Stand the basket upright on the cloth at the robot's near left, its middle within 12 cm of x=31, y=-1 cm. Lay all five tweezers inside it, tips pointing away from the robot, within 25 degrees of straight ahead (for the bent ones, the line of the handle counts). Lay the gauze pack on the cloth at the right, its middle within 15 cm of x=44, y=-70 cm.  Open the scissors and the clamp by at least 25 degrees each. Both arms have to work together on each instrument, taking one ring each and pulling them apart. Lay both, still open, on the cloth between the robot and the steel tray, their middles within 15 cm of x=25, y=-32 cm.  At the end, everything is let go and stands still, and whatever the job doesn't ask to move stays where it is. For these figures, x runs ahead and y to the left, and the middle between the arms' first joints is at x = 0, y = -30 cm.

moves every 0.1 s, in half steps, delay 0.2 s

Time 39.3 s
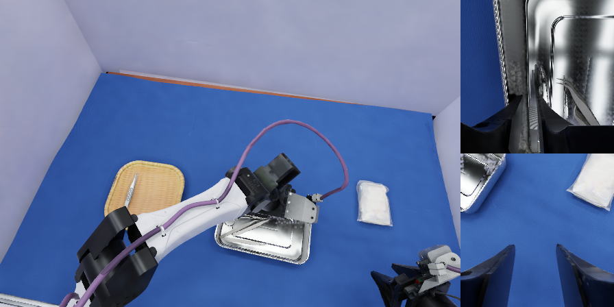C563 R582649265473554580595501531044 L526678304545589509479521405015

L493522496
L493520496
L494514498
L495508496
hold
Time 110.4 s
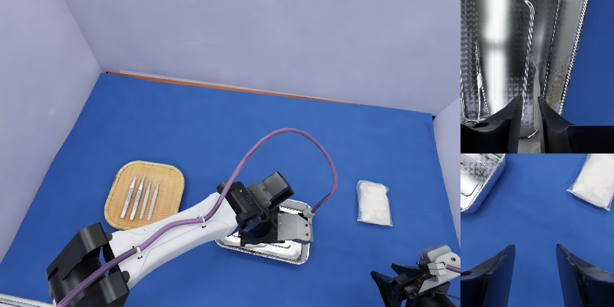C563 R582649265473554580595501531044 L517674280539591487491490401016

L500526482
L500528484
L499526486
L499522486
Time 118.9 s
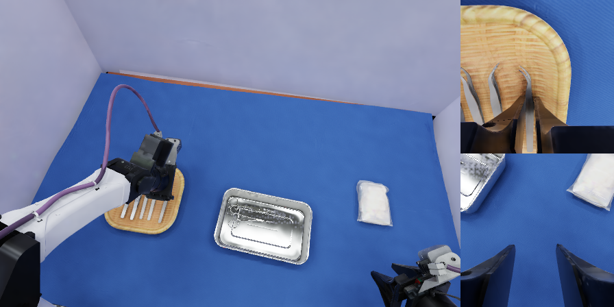C563 R582649265473554580595501531044 L459681315509593535599497483008

L482502511509494508492
L482502511509494508492
L484502510508494507492
L488500505506496505492
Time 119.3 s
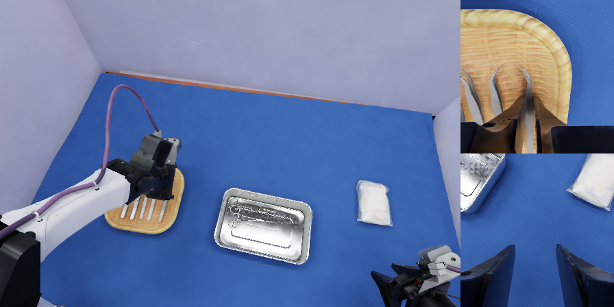C563 R582649265473554580595501531044 L458681316508593537599498484008

L490498502
L493498502
L494498500
L496498499
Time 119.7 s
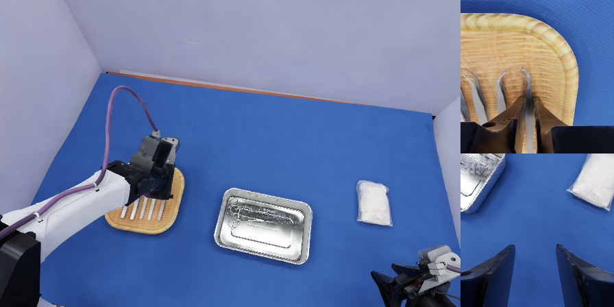C563 R582649265473554580595501531044 L457681317506592539599500485008

hold
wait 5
L500498497498500499514
L500498497498500499514
L503498497498500499513
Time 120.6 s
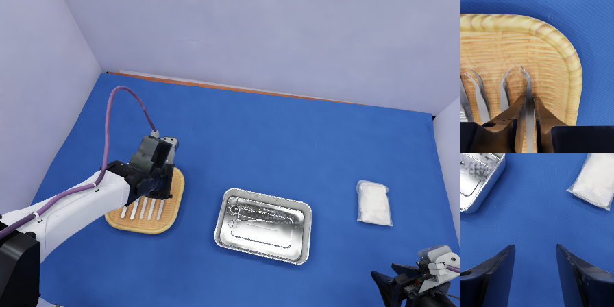C563 R582649265473554580595501531044 L456682317505592539599501486008

L506496500
L508496499
L508496499
L507496498
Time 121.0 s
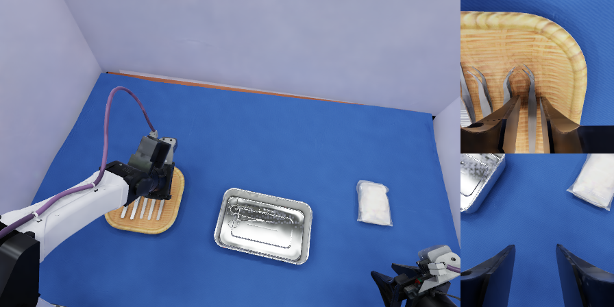C563 R582649265473554580595501531044 L456682317504592539599501486021

L507464501
L506434502
L517414504501504498500
L531404510505508497500
L545426499505524497500
L557454486501538498500
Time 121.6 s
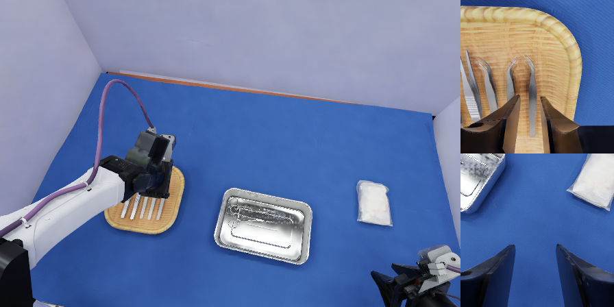C563 R582649265473554580595501531044 L457671317505592539599501485021

L569476478500550500500
L578482480500558500500
L584480485503560497500
L588482486503562497500
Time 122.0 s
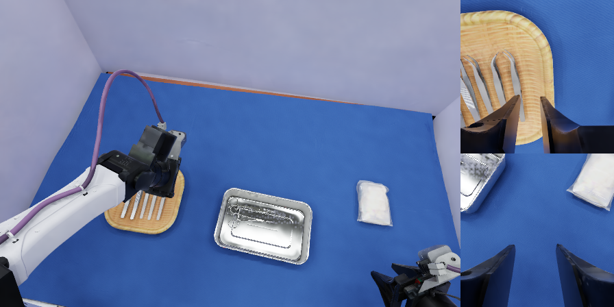C563 R582649265473554580595501531044 L465668312512592536594500466021

L588488486501562498500
L590494485501562498500
L589502482500564500500
L586504479500564500500
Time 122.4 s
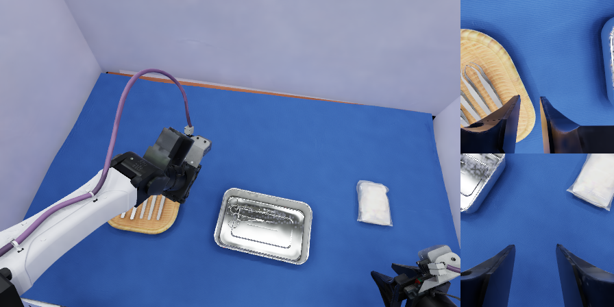C563 R582649265473554580595501531044 L475665310522592533584500445021

L588502481500564500500
L589500482501564498500
L591500480501564498500
L589500476498564499500
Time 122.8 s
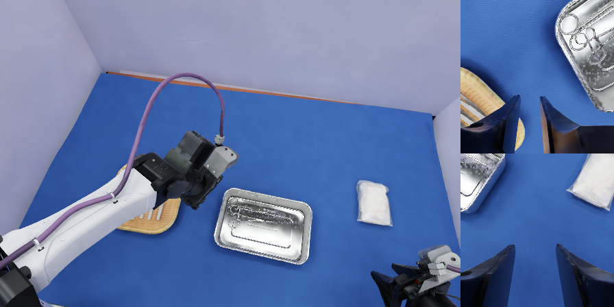C563 R582649265473554580595501531044 L486665306530592525565500424021

L587502475498564499500
L589502473498564499500
L587504472498564499500
L587504469498564499500
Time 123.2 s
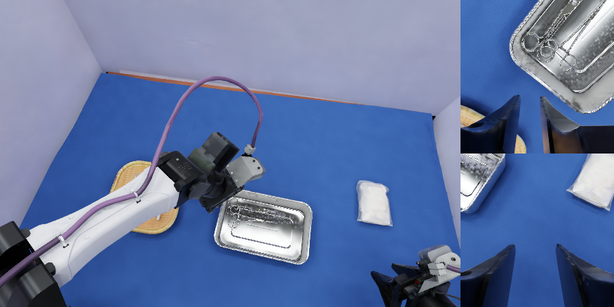C563 R582649265473554580595501531044 L497664303536592517542500409021

L587504469498566499500
L584504467497564500500
L562506474496550499500
L555512473496548499500
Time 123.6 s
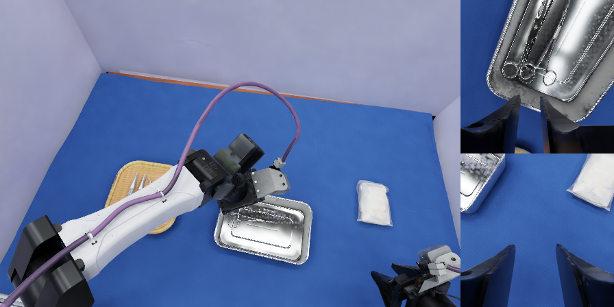C563 R582649265473554580595501531044 L508663299539592507516500401021

L546516474494546500500
L548516478496542499500
L542526478496534499500
L530534478496524499500
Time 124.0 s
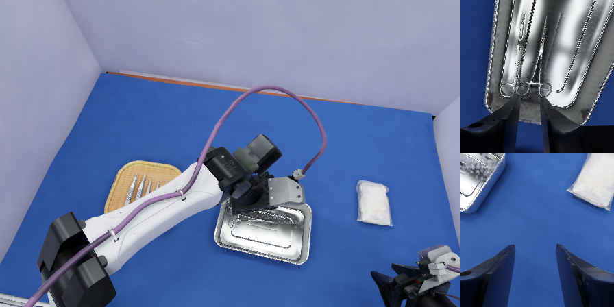C563 R582649265473554580595501531044 L514662298540592499498500400021

L523534483496518499500
L523534488497514497500
L523538488497512497500
L526540488497512497500
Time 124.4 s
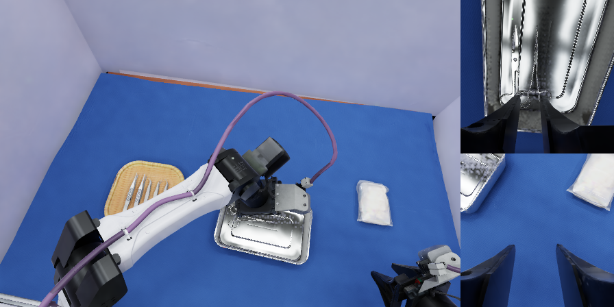C563 R582649265473554580595501531044 L515664296539592496491500400021

L526544488495512496500
L523542488495512496500
L520538489495510496500
L519532490497510497500
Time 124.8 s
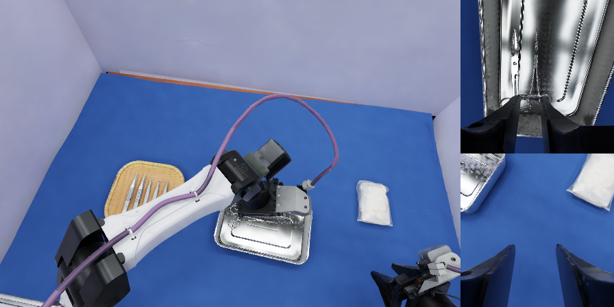C563 R582649265473554580595501531044 L516667296539592496489500401021

L519528490497508497500
L519526490497508497500
L519526490497508497500
L516524490496508499500
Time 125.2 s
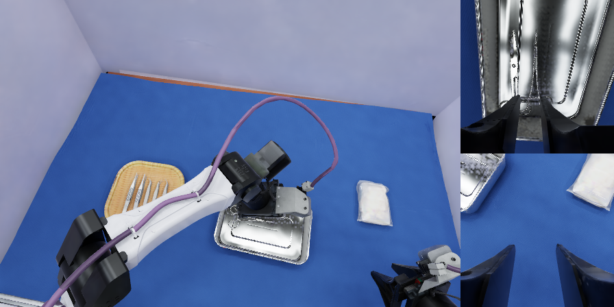C563 R582649265473554580595501531044 L517667296539592495489500401021

L509516492496506499500
L505506497
L503496500
L503492503
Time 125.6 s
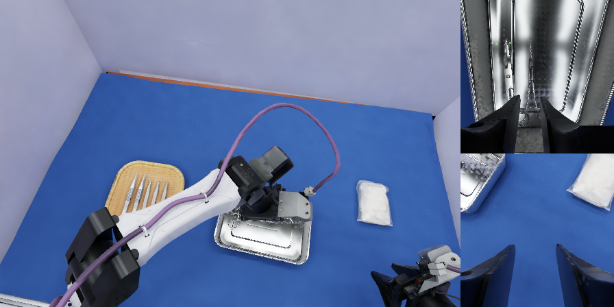C563 R582649265473554580595501531044 L519671294539592492485497401021

L500492503
L500492503
L500492503
L500492503
L500494503
L500494503
L500494503
L500494503
L500494503
L500494503
L499496502
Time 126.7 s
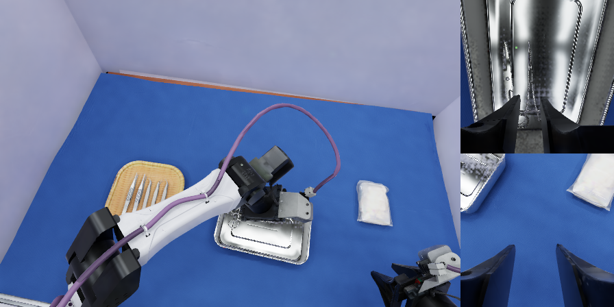C563 R582649265473554580595501531044 L519671294540591492485497401021

L497498500
L497498500
L497498500
L497498500
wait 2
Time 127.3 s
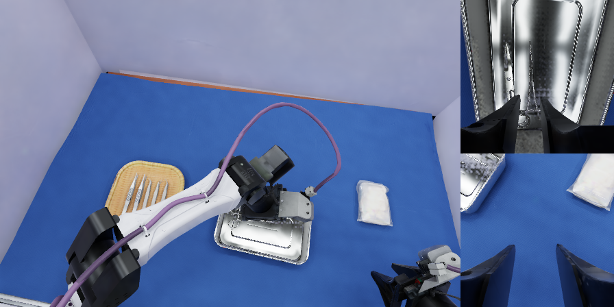C563 R582649265473554580595501531044 L519671294540591492485497401021

hold
L496516502503498500500
L493534499
L493536499503496500500
L493540499
L500530506505496497500
L503530508505496497500
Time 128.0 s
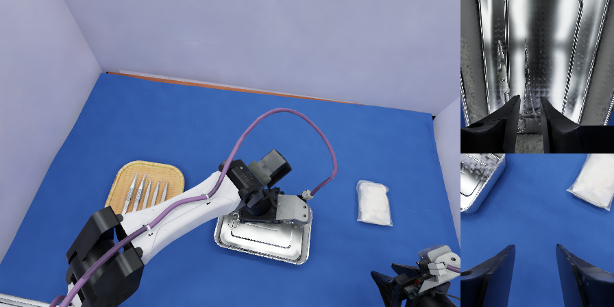C563 R582649265473554580595501531044 L518676293539592491485496401021

L499526507
L500524506
L496528505
L496534502
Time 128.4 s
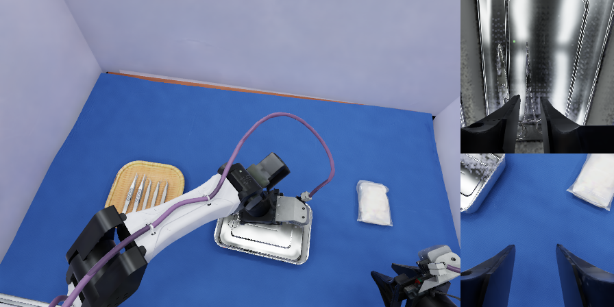C563 R582649265473554580595501531044 L519677294540591492485498401021

L493536502
L494538500
L493538502
L493534499
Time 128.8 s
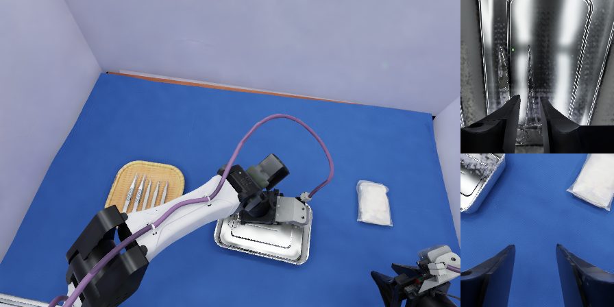C563 R582649265473554580595501531044 L519679294541591493485499401021

L492530501
L490530499
L490530499
L491530498
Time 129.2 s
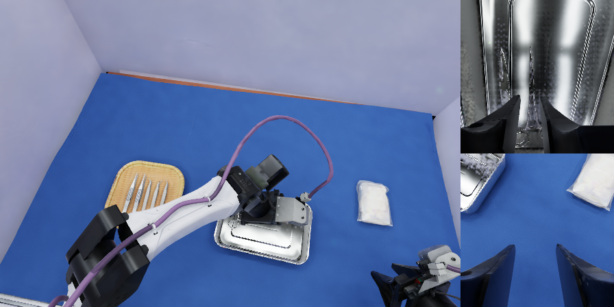C563 R582649265473554580595501531044 L519679294542591493485499401021

L491528498
L494522500
L496516502
L497510500
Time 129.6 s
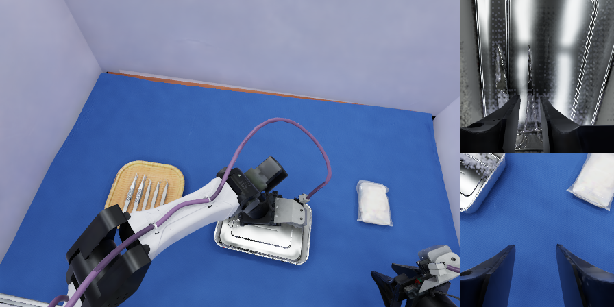C563 R582649265473554580595501531044 L518682294541591493486499401021

L498504499
hold
L497502500500502500478
L497504500500502500478
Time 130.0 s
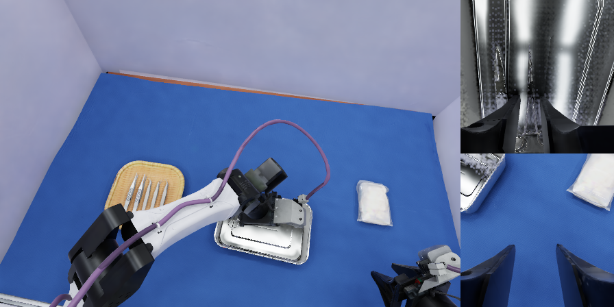C563 R582649265473554580595501531044 L518683294540591494487499401017

L497504497499502502486
L498504496499502502494
L497504497499502502494
L497502497499502502494
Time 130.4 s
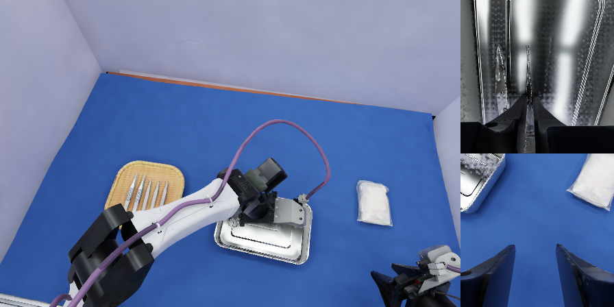C563 R582649265473554580595501531044 L518683294540591494487499401006

L503488497
L508474497
L510452498
L511428499
L511396499
L510372498
L505362478501496498494
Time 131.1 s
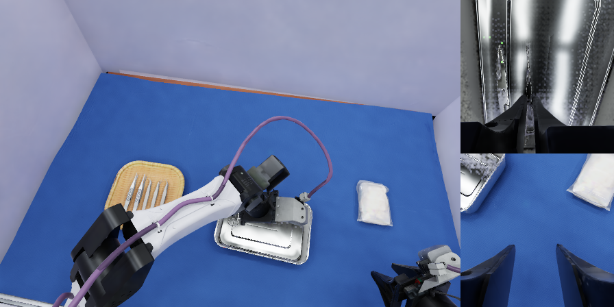C563 R582649265473554580595501531044 L519676295539592493487498401006

L500358460501490498494
L495386429501482498494
L496402410503474497494
L498424401505468494494
